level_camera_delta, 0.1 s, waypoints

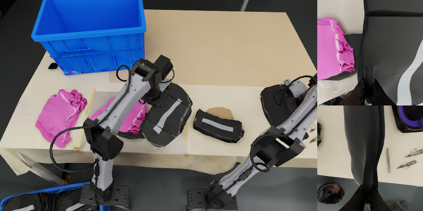R 549 664 387, 21 96 19, 94 -25 22, 9. L -15 682 427, 7 99 14, 86 1 -52, 9. Camera 914, 0 85 52, 100 0 0

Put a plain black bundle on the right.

R500500500501500500491 L516474504509494488491
